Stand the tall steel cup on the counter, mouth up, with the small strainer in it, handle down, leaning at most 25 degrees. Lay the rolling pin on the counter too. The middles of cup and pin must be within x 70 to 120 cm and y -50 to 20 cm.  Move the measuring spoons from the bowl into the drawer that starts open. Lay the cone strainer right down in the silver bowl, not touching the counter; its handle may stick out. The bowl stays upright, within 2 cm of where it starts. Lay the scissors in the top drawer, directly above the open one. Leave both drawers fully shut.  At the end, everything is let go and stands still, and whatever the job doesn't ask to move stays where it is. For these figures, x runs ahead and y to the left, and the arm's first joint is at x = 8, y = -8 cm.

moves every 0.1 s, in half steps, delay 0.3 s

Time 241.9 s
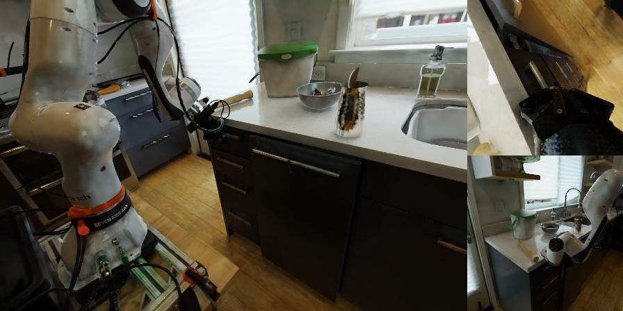C530 R474618487557582499419556484000e424476410

R431394422508508474540
R437372427509512467536
R447362437510514466540
R454364441510516466540
R461390448510514471540
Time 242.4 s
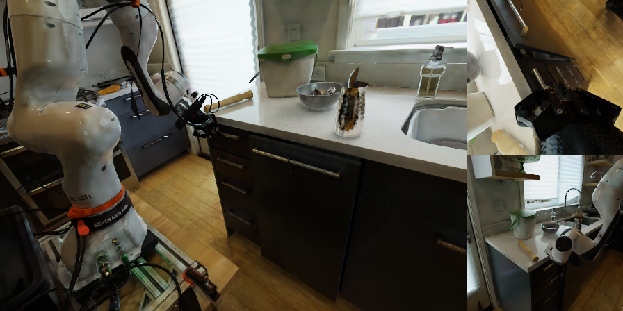C530 R466604479565576498425565488030e418468401

R467416456509512478540
R476454467507506487531
R481480477505504494522
R485498484506502497513
R484504488
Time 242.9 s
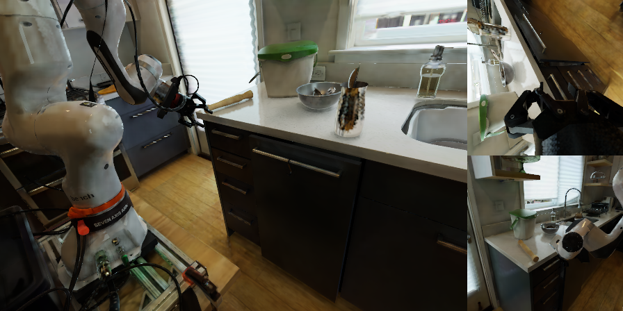C530 R461583473578563495437577495076e410461390

R484506491
R483506492
R486504495
R490500496
R499496499
